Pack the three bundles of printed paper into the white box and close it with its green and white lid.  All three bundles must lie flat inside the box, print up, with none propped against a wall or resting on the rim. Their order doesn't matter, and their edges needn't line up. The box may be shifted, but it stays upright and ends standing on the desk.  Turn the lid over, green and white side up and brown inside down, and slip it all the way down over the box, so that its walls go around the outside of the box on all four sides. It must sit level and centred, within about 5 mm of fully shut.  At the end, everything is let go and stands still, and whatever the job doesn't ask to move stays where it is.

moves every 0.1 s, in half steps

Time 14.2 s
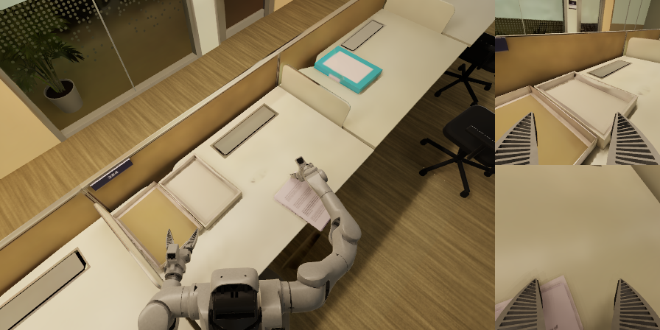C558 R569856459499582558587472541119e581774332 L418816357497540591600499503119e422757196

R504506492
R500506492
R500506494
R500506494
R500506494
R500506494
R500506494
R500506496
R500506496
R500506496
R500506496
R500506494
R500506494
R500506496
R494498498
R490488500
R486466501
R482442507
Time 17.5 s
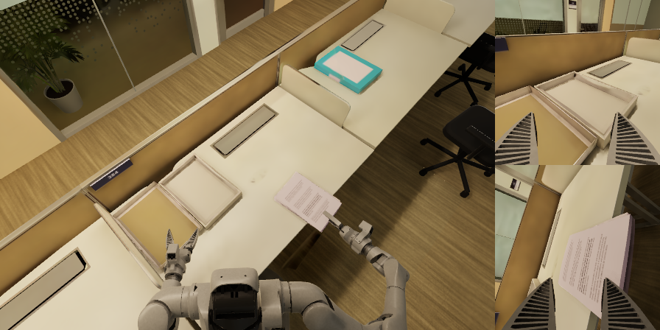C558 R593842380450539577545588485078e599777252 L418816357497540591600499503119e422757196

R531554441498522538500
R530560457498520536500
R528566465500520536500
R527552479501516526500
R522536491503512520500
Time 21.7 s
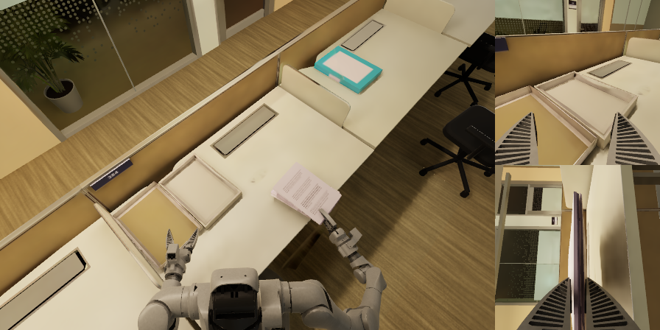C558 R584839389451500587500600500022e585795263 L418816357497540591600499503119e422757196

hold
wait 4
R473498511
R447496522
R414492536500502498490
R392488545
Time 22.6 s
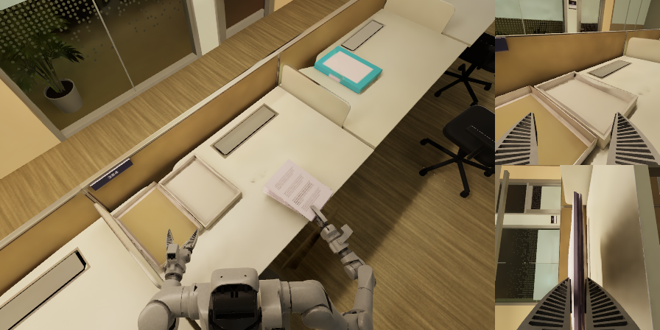C558 R571837394451501587500600499022e579797259 L418816357497540591600499503119e422757196

R376484548
R372486552500502500490
R371484556500504498490 L494508494492508504460
R373476560 L489518487482516507460
R371478560 L489522485474522509460
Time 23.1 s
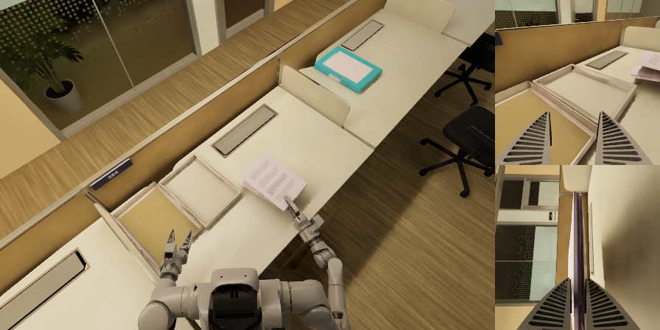C558 R537835406452502588501600498022e562804257 L415819355502549587600503496069e417757198

R373480560500502498490e415524522 L489526483472528509472
R375476562e413522526 L491526484469530511481e408540544
R373474562502504500490 L489526485469528511500e391542561
R373474560 L491524488469530513500
R377476561500504498490 L487524485469530513500
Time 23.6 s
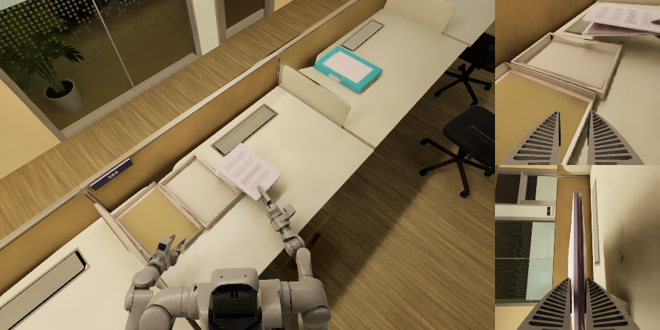C558 R503832419453503588502600497022e542808263 L411827349516572567595507470044e393764211

R378478549 L483526485469530513500
R380478539 L479528485469530513500
R381486521500504498490 L477528483469530513500e385434601
R383492509 L477528483469530513500e399412604
R382496491498504498490 L473530481469530515500
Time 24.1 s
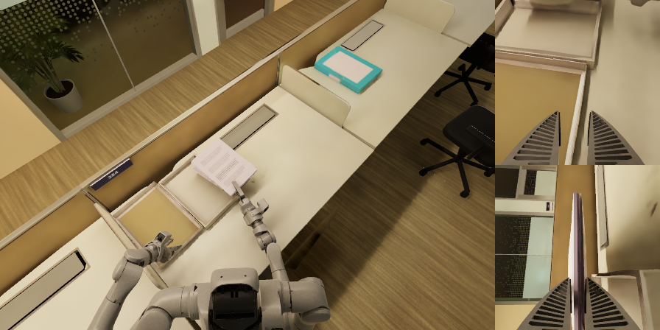C558 R471829424454504589503600497022e524806266 L406834344522589540583505445044e367754234

R385498479 L477530477467528515500
R386502459 L483522481473522511500
R388510445498504498490 L489516485482516507500
R399510437e474480465 L494510492492508504500e489454532
R411508436e485486469 L498502500e493466514
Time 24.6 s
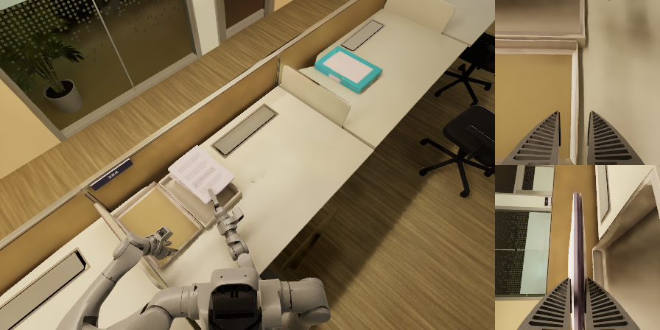C558 R441829411455505589503600496022e512800259 L403838341520595522575500433044e359740250

R444510453 L500504496
R463510468
R481502485
R492500496e508506502
Re512508503
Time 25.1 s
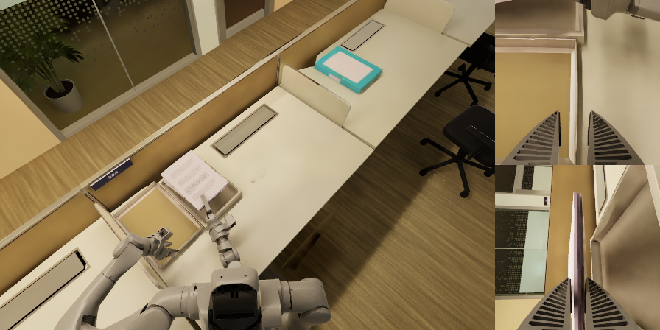C558 R434830405456505589503600495022e511799257 L403839341520596522574500433044e359738251

hold
hold
hold
hold
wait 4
R500522500494500494490 L504524502
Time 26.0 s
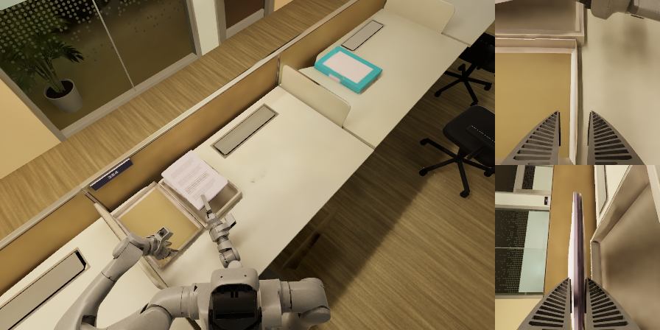C558 R434831405456507590505600495022e512800257 L403840341519596522574500433044e358738251

R498544500490500490490 L506546504
R498548500488502489490 L510554506
R500542502488502491490e515512515 L508554508e497498526
R500524502488500497514e523514513 L506544508e497492524
R508514506490500500506 L502542498
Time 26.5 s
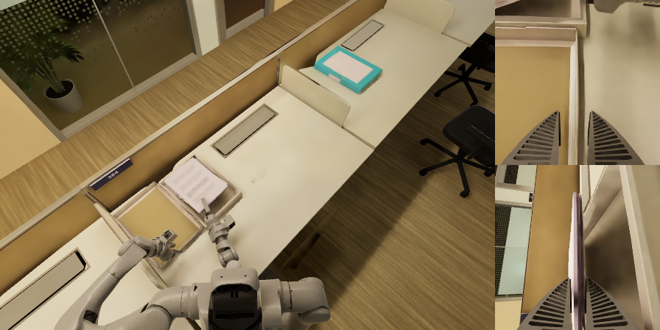C558 R433841405457518588512598485025e514801259 L405852342520596522575500433044e358739255

R508510504488502501525 L502534496
R502510500486502501519 L500532498
R502508500482502499528e512508509 L498518500500500500460
R502510500478500497519e515510513 L496506502500500502460
R510504506478500491530 L496502502500500502476
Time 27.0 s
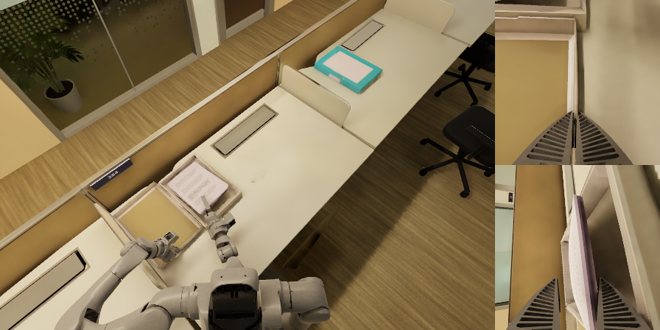C558 R435844406459533585514594470067e515802261 L405857342520596522574500433002e358740257

R510502506476500489522
R502498504476500489533 Le498490506
R502496504476500489524e496506540 Le498488506
R504490502476500491526e502508546
R516486507478500489517
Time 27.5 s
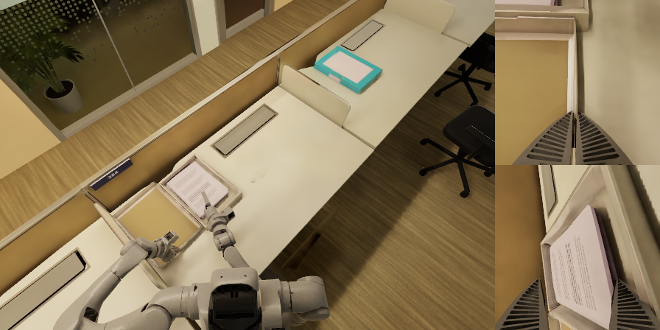C558 R437844406464555575524583450114e513803268 L405857342519596522574500433002e358738258

R516470497486500493508 L502482498
R517456487492500498500 L502462498
R519440479502498502500 L506450498
R519426477510496504500 L506450496
R531434469518490499477 L506450498
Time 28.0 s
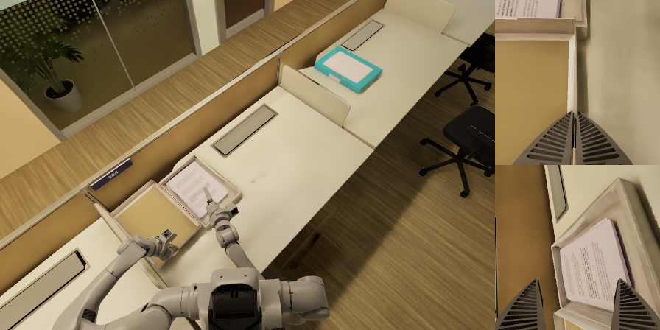C558 R442828403463553576524584452111e517804267 L405847342519596521575500434002e358737256

R540440466526486495477 L506448498e500474496
R554446460536476492490 L506454500e500470498
R562452455545468486500e639514442 L504468494
R568458451547468482500e651500447 L502482496
R559462443545466484500 L504492498
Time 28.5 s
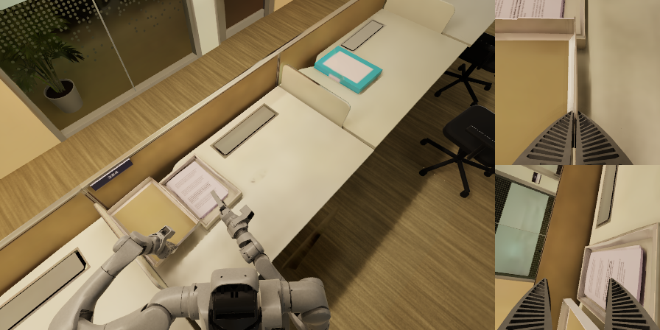C558 R456809396449525582537593495093e547806257 L405839342519596522575500434002e358733255

R560462447545466484500 L504496500
R560462447545466482500 L504496500e500474504
R554466448543468484500 L504496500e500470506
R548472450537470484500 L504504496
R536488464525478487500
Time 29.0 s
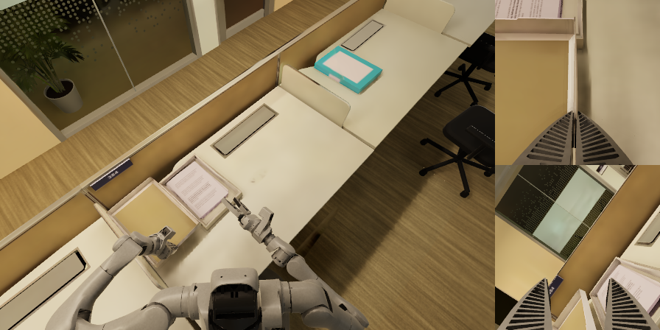C558 R471795386430501571543580541093e579796255 L406838341519596521575500433002e358730255

R525498473516486493500e538472492 L502498504
R517506487506494496500e511488488
R506514494 L500496504e500484502
R500510496 Le500486502
R500508498 L500504496
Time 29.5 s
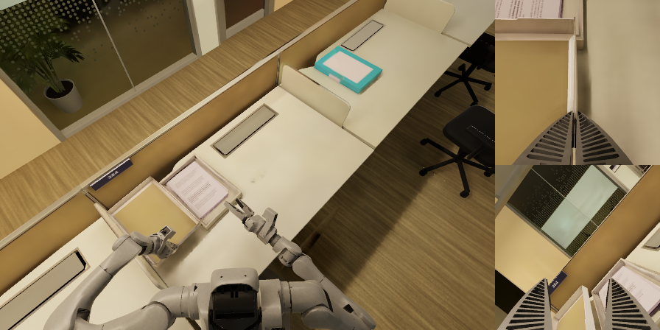C558 R473795384427498568543577548093e584793254 L406838342519596521575500433002e358728256

R502508498
R502508498
R500506500
hold
hold
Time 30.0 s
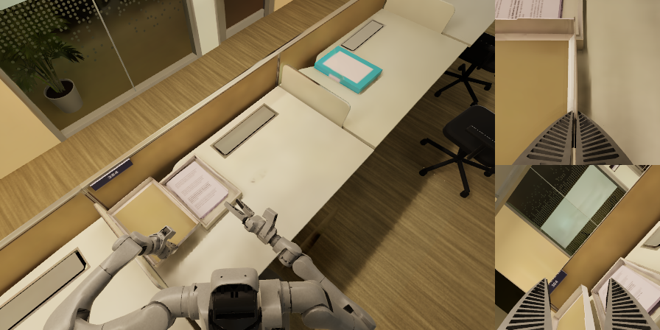C558 R473795383427499568543577547093e584793254 L406838341519596521575500433002e358728255

hold
hold
L519488517506500494499
L539476532510500490499
L562462551519502485499
L579452562523502481499
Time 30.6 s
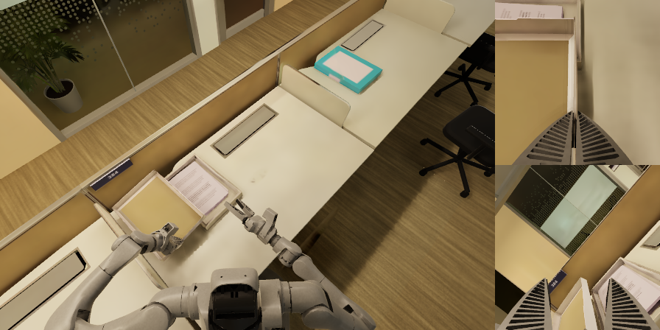C558 R473795384427499568543577547093e584793254 L415833349527591530574500433002e358729255

L589446568525502477499
L591444572527502477499
L593442572529502477499
L593442572527502477499
L593442572527502477499
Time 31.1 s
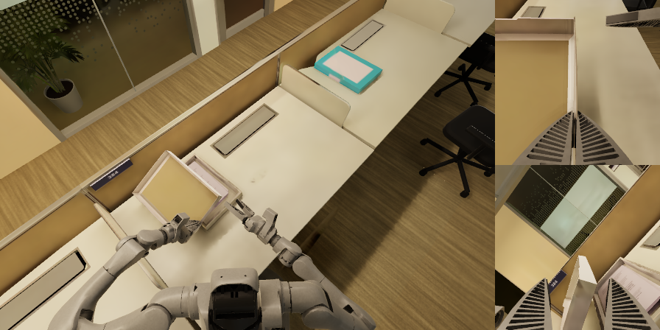C558 R473795384427499568543577547093e583793254 L438819367545575550574500433002e358733256

L593440572527502477499
L585444564525502479499
L575450559523502481499
R485500513500500500481 L556462545517502487499
R471500529500500500481 L539472532512502493499
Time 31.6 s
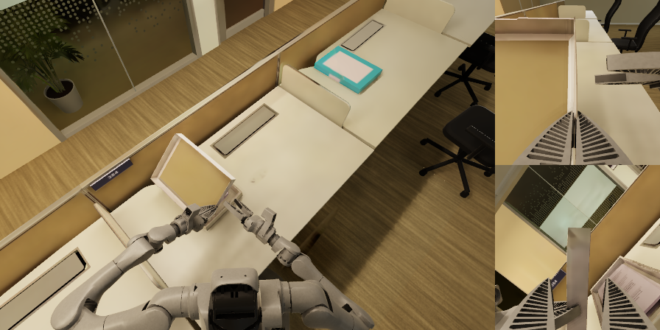C558 R471796385427500568543577547078e582795256 L456808382556556561573501432002e357734265

R462492540502500500492 L519488515506500496499e500516510
R460490546 L508496504e500524498
R466490541 L500490506
R472490533 L500494504
R485492517502500500460
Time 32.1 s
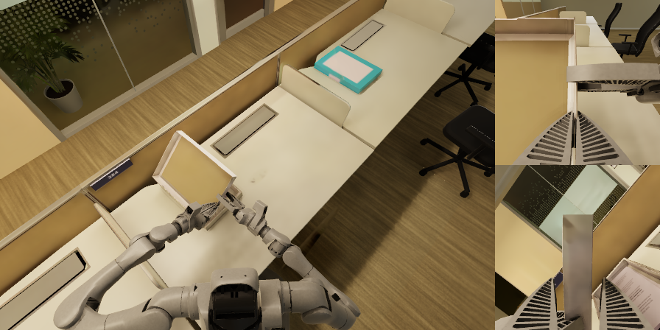C558 R463796393426499568543577547064e575801265 L457806383556554563574501433002e357736266

R498494508502500500460 L502502496
R502498502500500500460 L502502496
R500496500502500500460 L502502498
R500496500502500500460
R500496500502500500460
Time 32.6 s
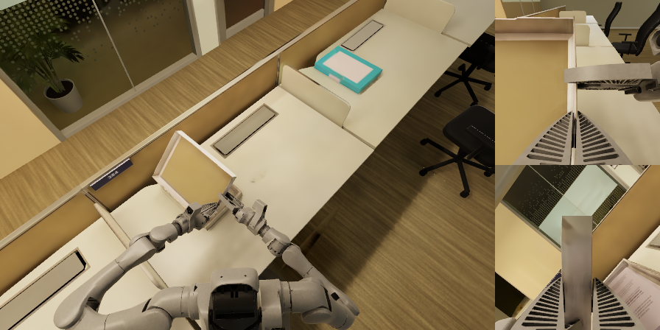C558 R463796394427500568543577547045e574802265 L457806383556554563574502433002e357736266

R500496500
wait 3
L502500498500500500534
L502500498500500500534
L500500500500500500523
hold
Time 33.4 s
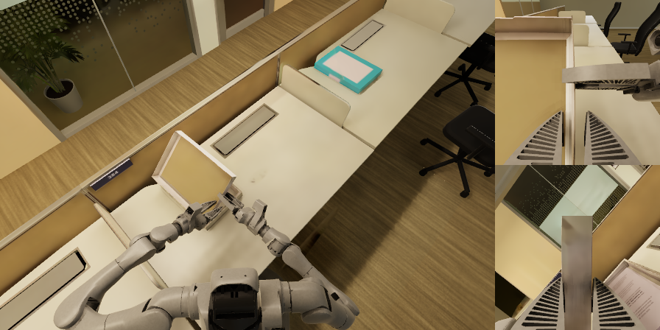C558 R462796394426499568543577547045e574802265 L458806383556554562574502432034e357736265

hold
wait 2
L485486485
L471474469
L450468452498496500500
L433466439496494500500
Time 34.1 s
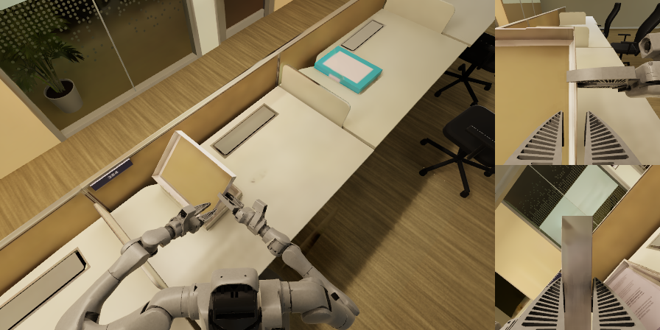C558 R462796394427499568543577547045e574802266 L451800376556554563574502433034e359740252

R498498500508500492490 L413486442492484502500
R498496500517500483490 L398508449490474504500
R498492498529500471490 L392520451486470503500
R496492498540498462490 L390528453484466503500
R496490498550498452490 L398528461486468503500
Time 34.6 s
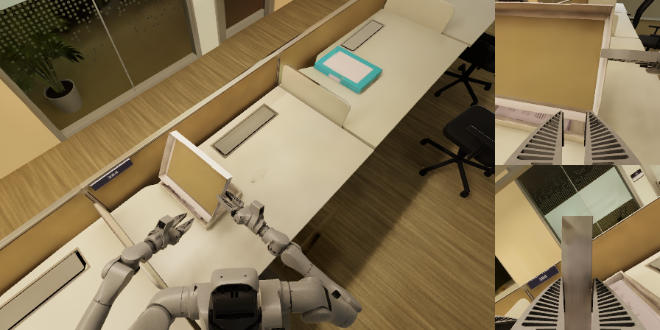C558 R461795393426500567558550564045e578800268 L424802365538563568588500452034e367742228

R496486500559498445490 L407524466488472503500
R496484500565498439490 L433516475492480504500
R496484500567498437490e529484529 L455512480494486502500
R496488500567498435490e527482531 L478506489496492500500
R494490498567498435490 L492502496
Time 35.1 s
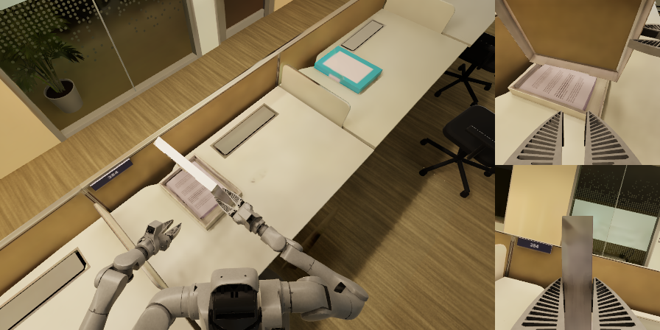C558 R459792392425502566562469572045e585796275 L412805360527567569593499464034e372742221

R494508502565498437490 L498500500500500500540
R496524508561498441490 L498498500500500502540
R495546512554500448490 L498498500500500502540
R495562516548500452490e495502516 L500500500500500500540
R495582518544498456490 L502500500500500500539
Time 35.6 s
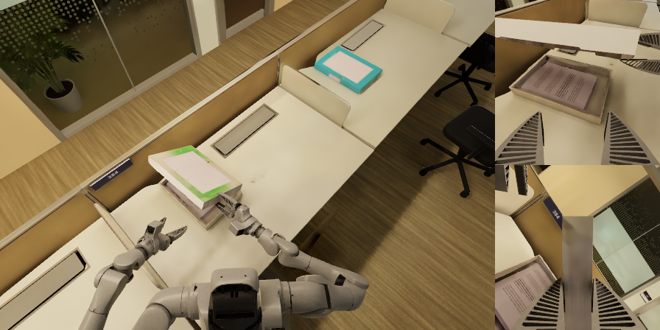C558 R456803391425506565530415542045e588794282 L411805360527567569593500464105e372741221

R489598518544498456490 L500500500500500500522
R487596515540496460490 L500500500500500500508
R489586518536498466490
R493562516525498477490e472518505
R495542514517500485490
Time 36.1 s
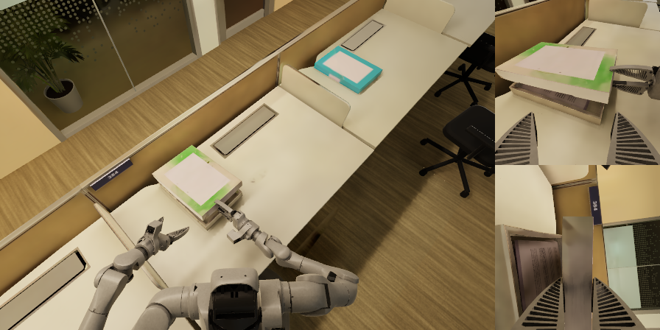C558 R453825393424510565500401514045e583797285 L411805360527567569593500464119e372741221

R498520508508500492490
R502506504
R504496506
R504496504
R504496506
R504496506
R504496504
R504498504
R502498502
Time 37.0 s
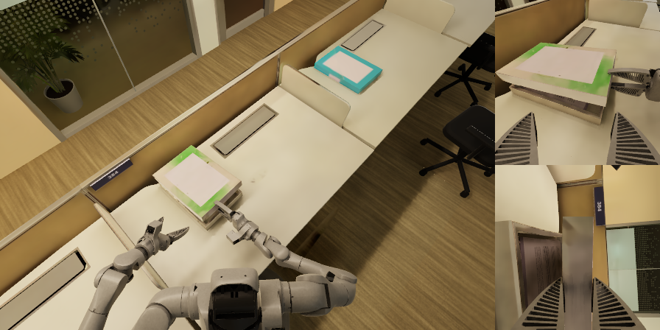C558 R452827393424510565498401512045e581798285 L411805360527567569593500464119e372741221

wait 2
R504516502
R504532504502502502490
R500540500
R494540494
R489528487
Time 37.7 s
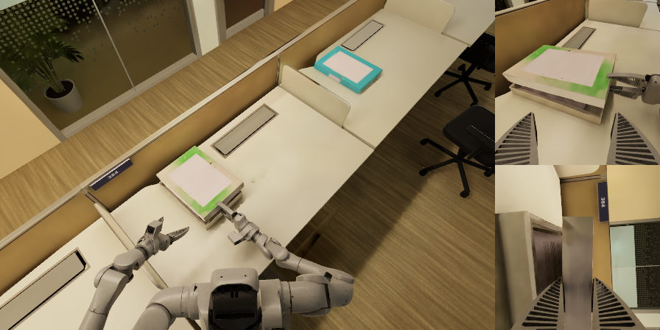C558 R454834395426508566499401511045e579800284 L411805360527567569593500464119e372741221

R483516483
R487514485502498498490
R493522488504498496490
R498524490504498494490
R502524492504498492490
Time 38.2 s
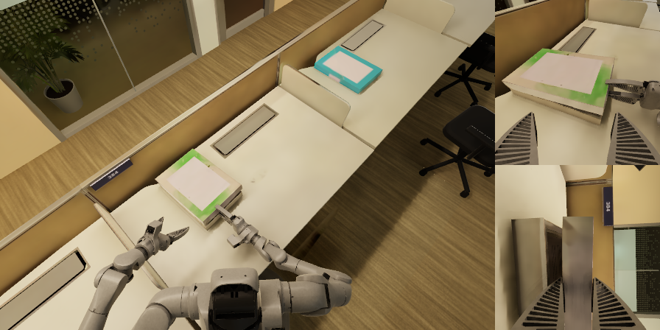C558 R452839392425509565496400509045e578801284 L411805360527567569593500464119e372741221

R510520490502500494490
R517518489498500496490
R511514488
R502508492
R500506494
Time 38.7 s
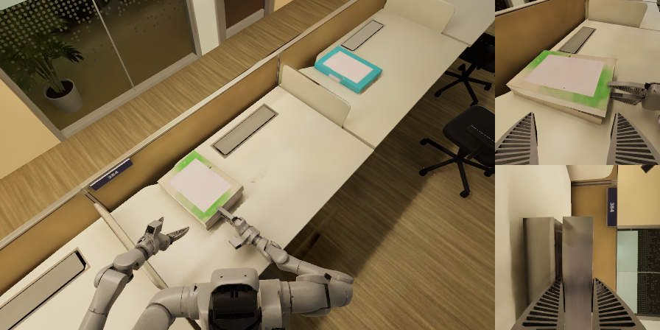C558 R454841391425510565493401508045e579800283 L411805360527567569593500464119e372741221

R500506494
R500506494
R498506494
R498504496
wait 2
R500498498500500498514
R500494498502500498513
R502494496500500496512
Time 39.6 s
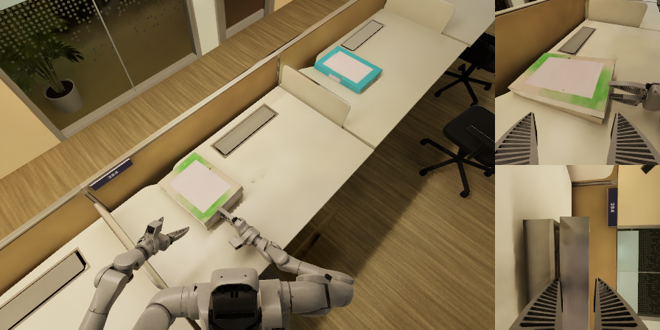C558 R454841391425511565493401509054e580799283 L411805360527567569593500464119e372741221

R504496496496500492500
R508496494489500485500
R514496495485500479500
R514494495481500477500
R510494498481500477500
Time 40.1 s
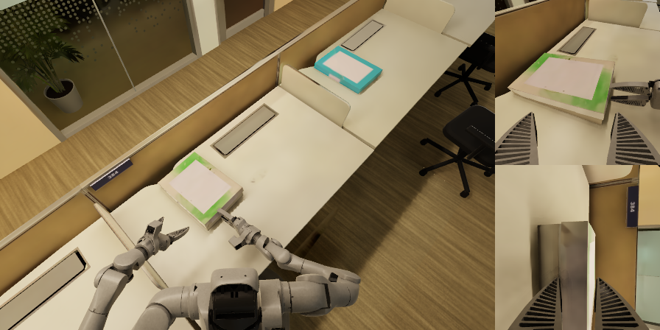C558 R456842387428533562476406523055e584796285 L411805360527567569593500464119e372741221

R504494506483500477500
R500498510483500477500
R495496516483500477500
R491496518483500479500
R491494514489500487500
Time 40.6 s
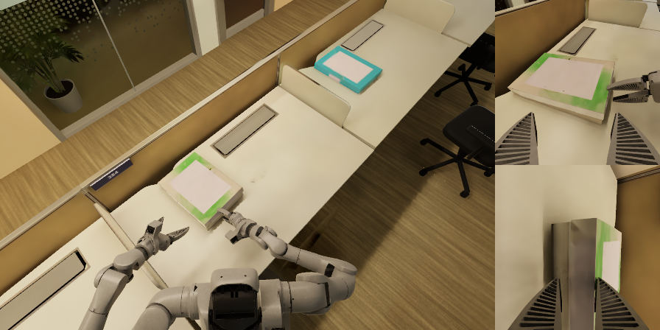C558 R457845388438557554458418538055e582797293 L411805360527567569593500464119e372741221

R494496510494500492500
R500506502
R504508498e498504490
R510508494e505502484
R515510489
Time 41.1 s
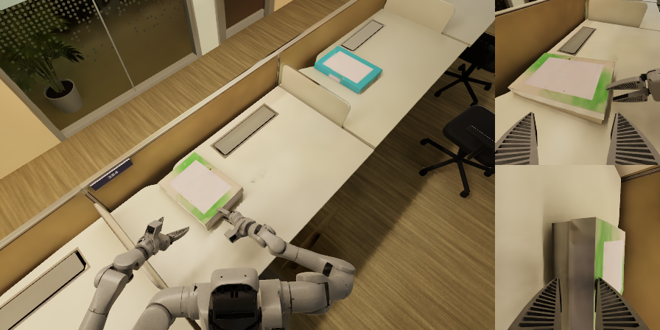C558 R457846388439559553456420540057e581797294 L411805360527567569593500464119e372741221

R515508487
R512498491
R512490491
R515484489
R523470483500500500520
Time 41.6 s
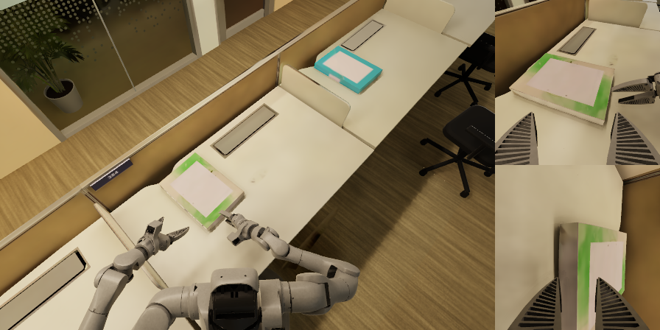C558 R461844384439559552455420539061e585795291 L411805360527567569593500464119e372741221

R531462479500502500520
R535458476500502500531
R535458472500500500522
R533464475500500500525
R529470477500500498516
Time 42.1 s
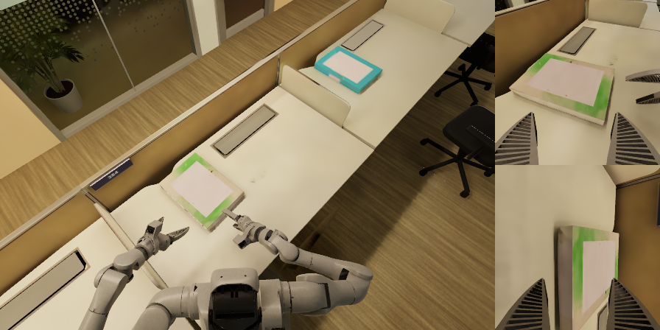C558 R468833378439559553456419539104e593788288 L411805360527567569593500464119e372741221

R517484489500500498508
R506496496
R504500502
R502498504
R502498504
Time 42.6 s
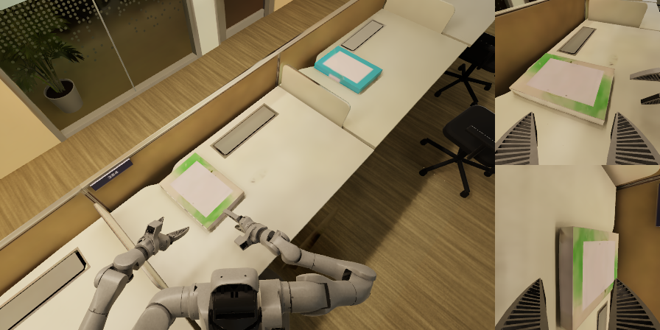C558 R470832377439560552455420540108e595786288 L411805360527567569593500464119e372741221

R502498504
hold
hold
hold
hold
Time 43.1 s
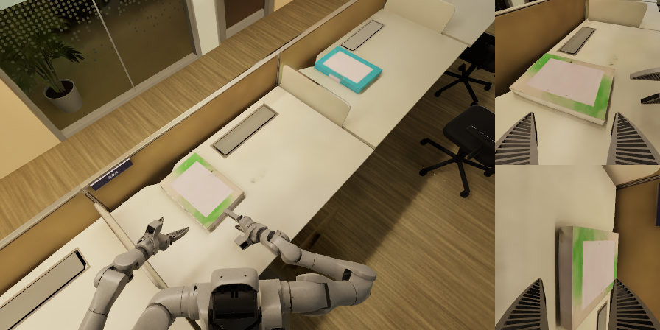C558 R470832377439560552455420540108e595786288 L411805360527567569593500464119e372741221

hold
hold
hold
hold
hold
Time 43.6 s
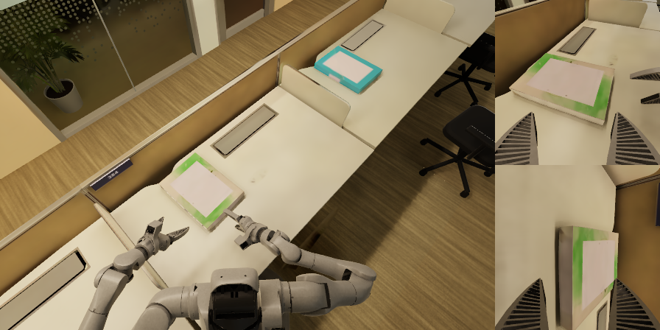C558 R470832377439560552455420540108e595786288 L411805360527567569593500464119e372741221

done
